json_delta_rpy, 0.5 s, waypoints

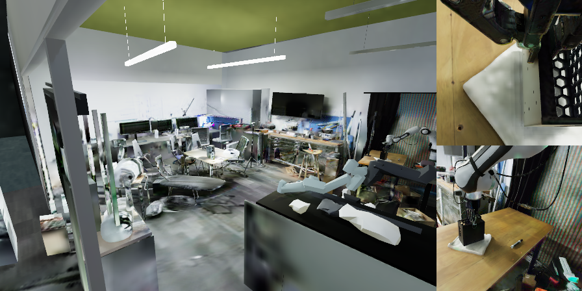R 612 99 141, -2 2 -100, 99 -10 -2, 12. Camera -24 4896 1231, 71 -66 -25, -68 -73 0

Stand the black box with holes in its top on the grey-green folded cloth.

{"arm": {"position": {"x": 4.1, "y": -3.6, "z": -10.1}, "rotation": {"roll": -1.1, "pitch": -1.0, "yaw": -1.2}, "grip": 0.00}}
